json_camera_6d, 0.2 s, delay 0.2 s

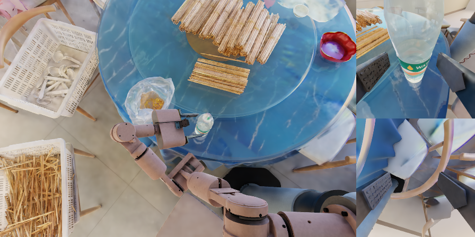R 980 -50 880, 4 26 97, 100 7 -6, 82. L 81 28 879, 87 -7 49, 24 93 -29, 81. Camera 982, -2 -28 -96
{"right": {"position": [0.980, -0.050, 0.880], "rotation": [0.080, -0.964, 0.254, 0.996, 0.068, -0.057], "gripper": 0.082}, "left": {"position": [0.081, 0.028, 0.879], "rotation": [0.436, -0.366, -0.822, 0.238, 0.928, -0.287], "gripper": 0.081}}

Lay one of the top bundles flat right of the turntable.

{"right": {"position": [0.980, -0.049, 0.880], "rotation": [0.080, -0.964, 0.255, 0.996, 0.067, -0.057], "gripper": 0.082}, "left": {"position": [0.035, -0.015, 0.840], "rotation": [0.464, -0.371, -0.804, 0.253, 0.926, -0.281], "gripper": 0.082}}
